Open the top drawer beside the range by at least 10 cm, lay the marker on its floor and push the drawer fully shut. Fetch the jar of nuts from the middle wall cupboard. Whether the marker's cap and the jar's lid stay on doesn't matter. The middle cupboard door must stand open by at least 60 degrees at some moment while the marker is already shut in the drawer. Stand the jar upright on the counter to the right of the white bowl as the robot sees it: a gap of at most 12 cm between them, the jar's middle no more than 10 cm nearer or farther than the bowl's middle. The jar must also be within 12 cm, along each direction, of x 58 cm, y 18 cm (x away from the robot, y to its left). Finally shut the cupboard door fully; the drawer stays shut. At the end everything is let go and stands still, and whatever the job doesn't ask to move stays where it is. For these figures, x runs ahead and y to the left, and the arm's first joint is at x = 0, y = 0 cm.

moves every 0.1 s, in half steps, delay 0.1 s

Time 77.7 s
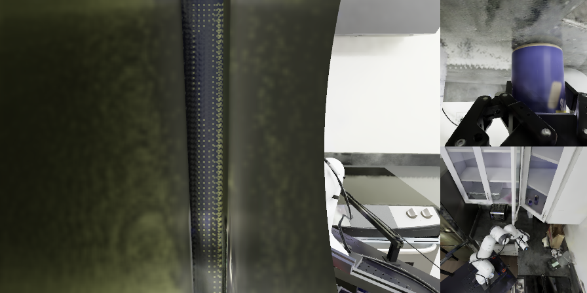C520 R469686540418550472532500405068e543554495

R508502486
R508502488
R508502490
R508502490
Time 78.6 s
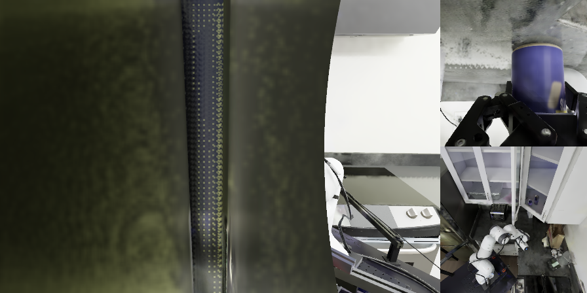C520 R470686539418550471533500406068e543554495

R500500500500500500506
R500500502500500500519
R498498504502500500514
R494494510502500500511
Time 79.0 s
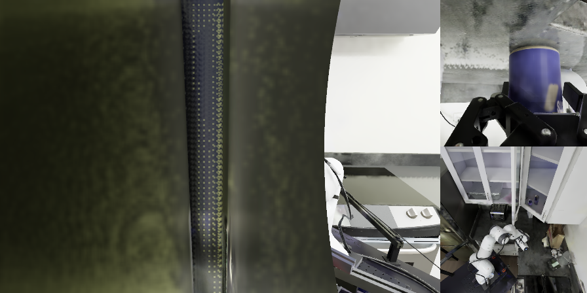C520 R471687538419550471533499406086e543554495

R492492512
R490492512
R490492512
R492492512
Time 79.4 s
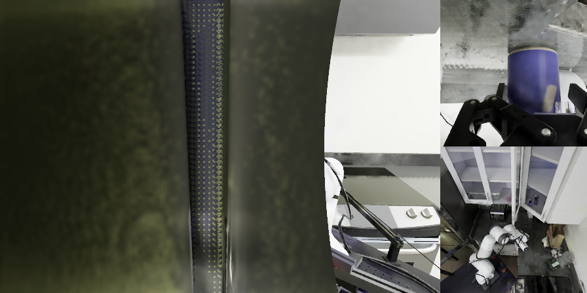C520 R470686538418550471533499406088e543554495

R494494510
R496496508
R500500504
hold
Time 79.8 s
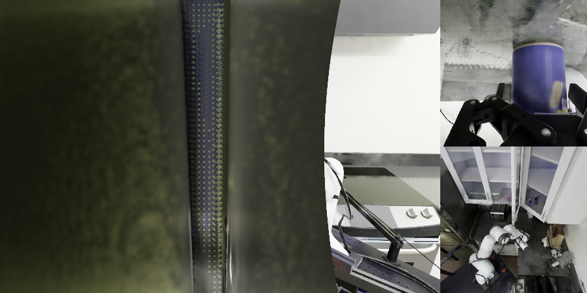C520 R469685539418550471533500406088e543554495

R520496508
R536490512
R562478520
R582468520
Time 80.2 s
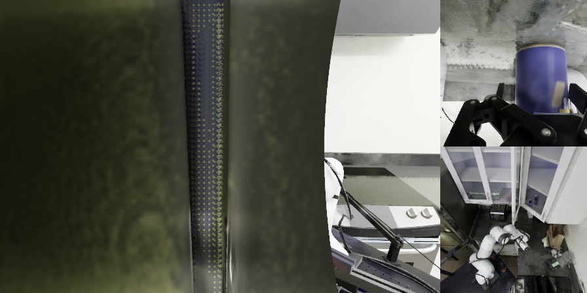C520 R474685543419552473532501405088e544553495

R580462514
R580430508496494504492
R578404504494490504492
R562370496494488504482
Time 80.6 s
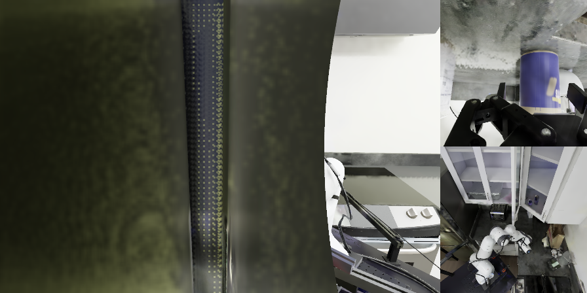C520 R485678548420552472534502406078e551547495

R548346492492486504488
R534330484492486504478
R526328480492484502488
R526330476492484500477
